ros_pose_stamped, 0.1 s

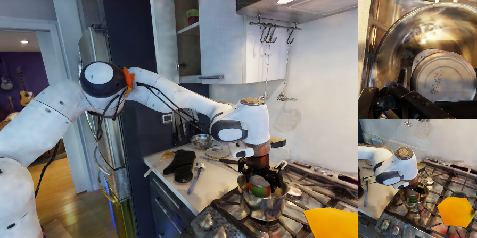R 618 -416 134, 24 -4 -97, -17 -98 0, 87. Camera -2 -562 555, 75 62 -24, 62 -78 -7
pose: {position: {x: 0.6179, y: -0.4159, z: 0.1338}, orientation: {x: 0.989, y: -0.087, z: 0.121, w: 0.010}}
gripper: {position: 0.0873}

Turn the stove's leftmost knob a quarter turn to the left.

pose: {position: {x: 0.6153, y: -0.4145, z: 0.1440}, orientation: {x: 0.989, y: -0.086, z: 0.118, w: 0.009}}
gripper: {position: 0.0880}
